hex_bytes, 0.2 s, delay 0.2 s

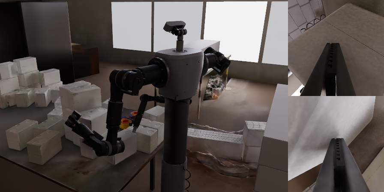R -80 898 1644, -33 85 -42, 0 44 90, 0. L -258 899 1464, 76 65 9, -60 63 50, 0. Camera 1064, 0 34 94, 100 0 0

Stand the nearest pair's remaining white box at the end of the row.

6466AA77F7F27D97D8FFF70577D83D8A39D892DFFF
